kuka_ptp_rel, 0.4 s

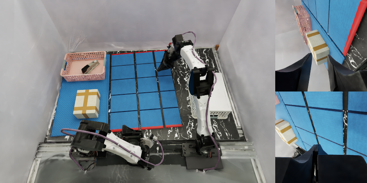R joints 9 139 128 -61 -37 28, 475 -106 116, 14 63 -77, -15 -75 -64, 0. L joints -105 107 59 -76 -61 -37, 87 93 107, 92 7 -40, -40 -2 -92, 27. Camera -200 -12 960, 52 4 -85, 0 -100 -5

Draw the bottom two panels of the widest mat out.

END
